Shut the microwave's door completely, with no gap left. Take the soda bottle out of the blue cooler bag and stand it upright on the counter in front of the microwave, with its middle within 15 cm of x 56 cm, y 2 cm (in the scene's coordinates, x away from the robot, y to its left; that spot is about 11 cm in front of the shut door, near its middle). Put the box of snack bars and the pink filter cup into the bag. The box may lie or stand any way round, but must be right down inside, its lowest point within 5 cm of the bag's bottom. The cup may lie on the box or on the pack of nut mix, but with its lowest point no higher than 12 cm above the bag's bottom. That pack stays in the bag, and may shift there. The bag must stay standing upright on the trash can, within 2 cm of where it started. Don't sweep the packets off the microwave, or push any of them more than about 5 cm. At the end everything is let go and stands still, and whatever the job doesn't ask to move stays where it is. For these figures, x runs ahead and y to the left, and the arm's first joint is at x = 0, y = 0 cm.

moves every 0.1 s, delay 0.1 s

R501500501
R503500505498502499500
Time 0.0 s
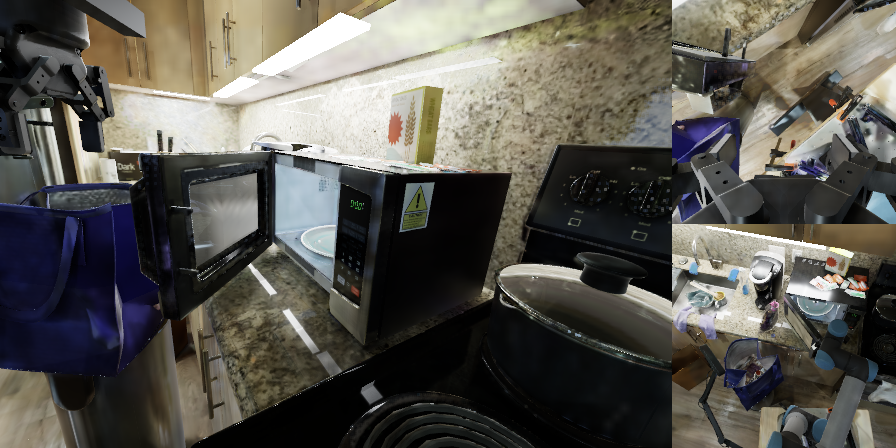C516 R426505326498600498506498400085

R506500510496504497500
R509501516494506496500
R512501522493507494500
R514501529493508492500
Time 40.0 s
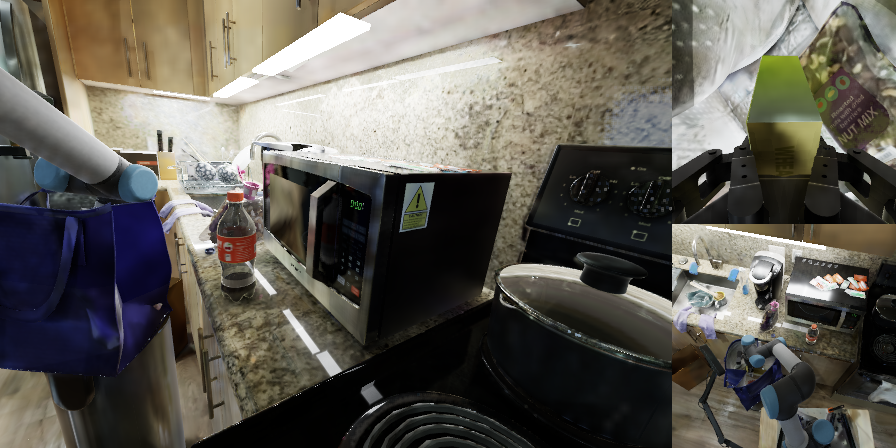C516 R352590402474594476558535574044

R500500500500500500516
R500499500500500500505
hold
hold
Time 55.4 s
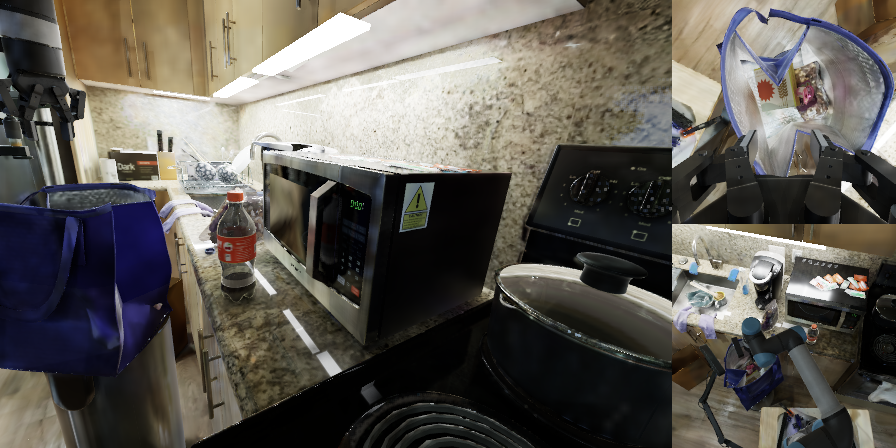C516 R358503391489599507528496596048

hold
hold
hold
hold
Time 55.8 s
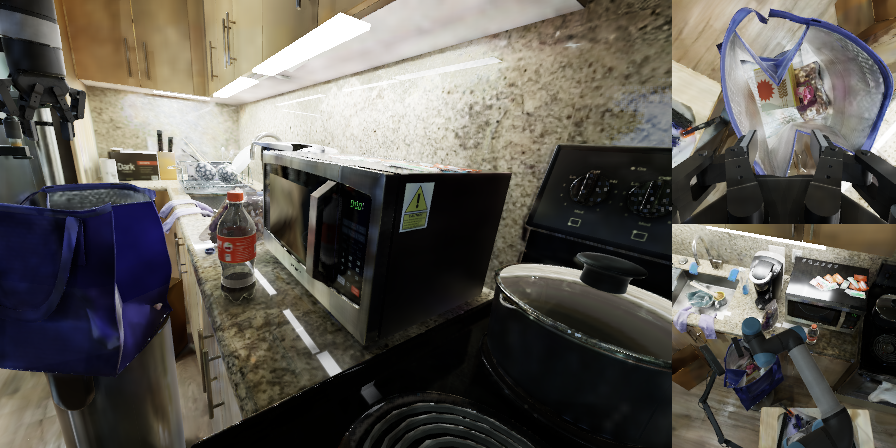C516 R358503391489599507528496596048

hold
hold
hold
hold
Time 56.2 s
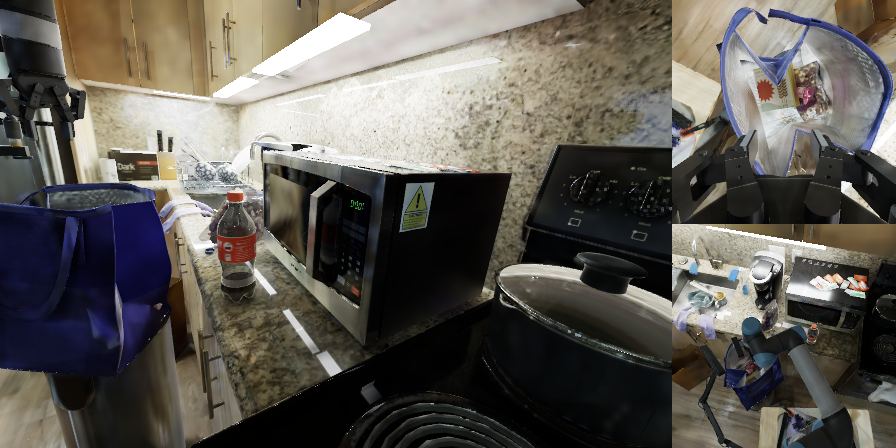C516 R358503391489599507528496596048

hold
hold
hold
hold
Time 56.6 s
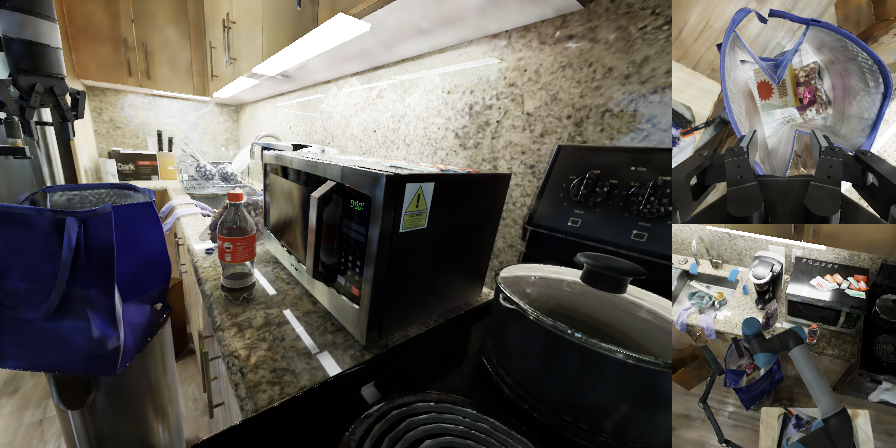C516 R358503391489599507528496596048

done
